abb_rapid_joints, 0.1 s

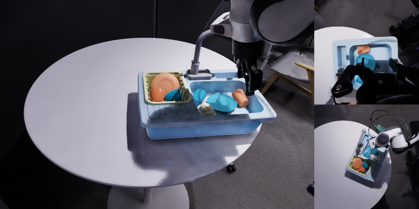R joints 4 16 -4 -118 -19 128 -41, 564 -54 153, -8 -29 -96, -81 57 -11, 74. Camera 328 465 502, 59 -48 -65, -61 -79 3
MoveAbsJ [3.8,15.9,-3.6,-118.2,-18.8,128.0,-41.1], vmax, fine, tool0;
g_MoveTo 74.1;

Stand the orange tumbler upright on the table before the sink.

MoveAbsJ [3.3,21.3,-4.8,-114.4,-22.8,130.1,-43.5], vmax, fine, tool0;
g_MoveTo 73.9;
